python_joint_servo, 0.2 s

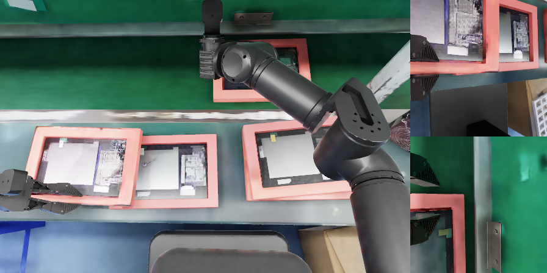R joints -74 -6 81 -51 -111 27 -53, 669 7 74, 58 0 -82, 0 -100 0, 45. L joints 59 59 49 -113 15 -7 -84, 219 378 89, -2 -57 -82, -100 3 0, 19. Camera 149 1 852, 30 5 -95, 2 -100 -4
right.servo_j([-1.292, -0.108, 1.420, -0.892, -1.945, 0.478, -0.923])
right.gripper.move(0.045)
left.servo_j([1.028, 1.026, 0.858, -1.976, 0.257, -0.120, -1.461])
left.gripper.move(0.019)

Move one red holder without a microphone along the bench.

left.servo_j([1.005, 1.053, 0.857, -1.820, 0.280, -0.230, -1.506])
left.gripper.move(0.006)
